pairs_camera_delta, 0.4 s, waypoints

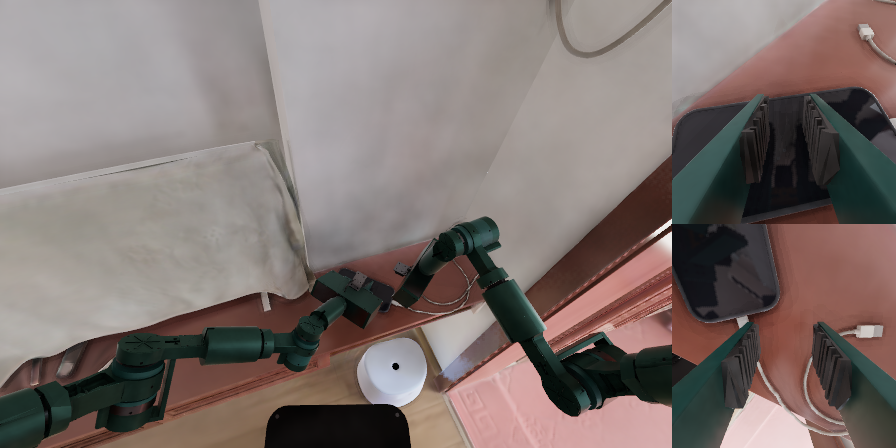R 186 168 849, -8 44 89, 60 -70 40, 36. L 79 162 877, 43 -13 89, 83 45 -34, 23. Base. Camera 832, -1 -61 -79

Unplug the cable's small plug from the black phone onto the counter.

R: position x=-10 y=+10 z=-5 rotation rx=-5.9 ry=-1.5 rz=-7.7 grip=-5 | L: position x=-1 y=+2 z=+1 rotation rx=-0.6 ry=-0.4 rz=-0.3 grip=-1 | base forward=+0 left=+0 turn_left=+0.0
